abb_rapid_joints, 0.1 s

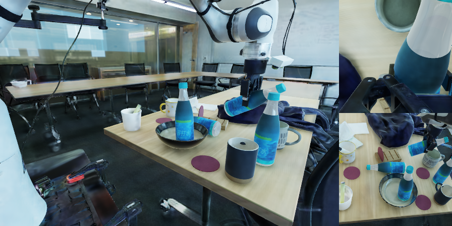R joints -9 44 6 -75 -2 121 -101, 754 -53 157, 5 3 -100, -99 -10 -5, 66. Camera 91 -380 325, 60 74 -30, 78 -62 0
MoveAbsJ [-9.0,44.4,6.0,-75.0,-2.2,121.3,-101.0], vmax, fine, tool0;
g_MoveTo 66.0;

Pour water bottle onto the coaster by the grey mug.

MoveAbsJ [-0.5,42.8,-1.3,-77.5,-13.2,119.2,-89.6], vmax, fine, tool0;
g_MoveTo 26.1;
